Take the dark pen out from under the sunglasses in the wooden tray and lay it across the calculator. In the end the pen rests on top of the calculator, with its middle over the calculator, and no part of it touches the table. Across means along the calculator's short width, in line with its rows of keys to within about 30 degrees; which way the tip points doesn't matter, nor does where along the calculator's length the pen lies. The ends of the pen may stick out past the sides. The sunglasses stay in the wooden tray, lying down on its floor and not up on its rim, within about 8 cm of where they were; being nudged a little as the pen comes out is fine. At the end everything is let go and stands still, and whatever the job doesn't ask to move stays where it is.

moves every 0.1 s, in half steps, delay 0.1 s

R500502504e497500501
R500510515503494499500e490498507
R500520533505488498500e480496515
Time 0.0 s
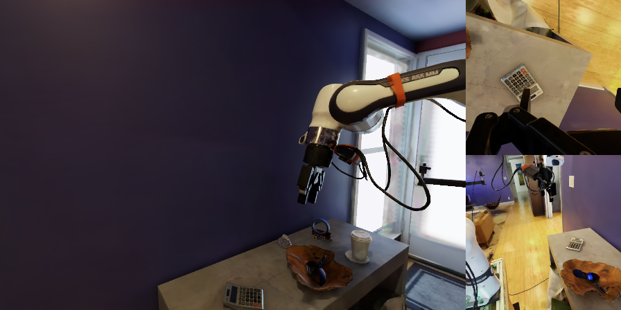C508 R552560408476596487443475422088e661489342

R503534556509480495500e466492526
R505548584512472492500e453490540
R506560606515466492500e438490553
R506570624518458491500e426492565
R509582637517452486500e417494574
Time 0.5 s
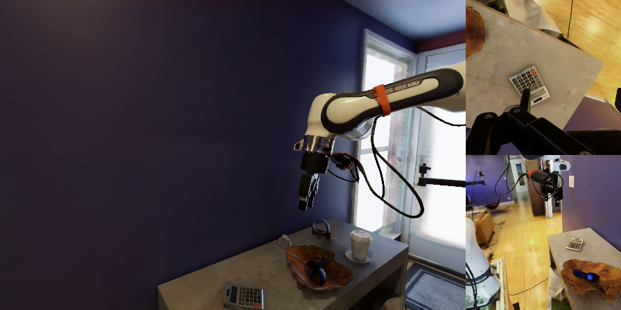C508 R554568417481598489453481413088e656489346

R516592646518446484500e412500585
R522602651517440483500e408506594
R530612655514436480500e405514599
R539618657512432479500e405522604
R547624654508430477500e408530607
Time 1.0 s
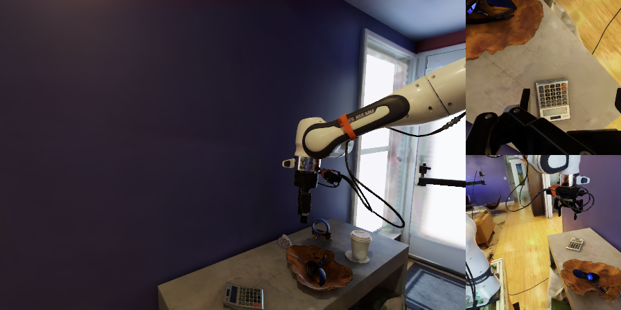C508 R560587441495600494485494401088e643489360

R554628651506428477500e413538607
R561630645504426478500e419544608
R565628636499426478500e425550604
R568626624498428477500e433556601
R569620613495432478500e441558594
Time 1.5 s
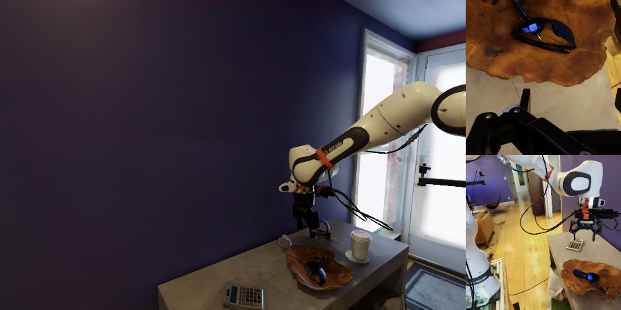C508 R575614466513599497532493405088e628496379

R567612602494436480500e449558586
R563602591492442483500e457558577
R558588580492448485500e464554567
R548572568492456488500e472546555
R536554556495464491500e478538543
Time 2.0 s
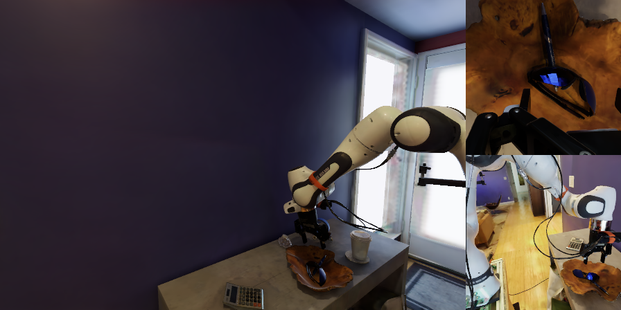C508 R589634478526596497560481422088e621504392

R521534545498474495500e487526529
R509516533501482498500e492516518
R501502527503490499500
R499496522504494500500
R498494519504494500500
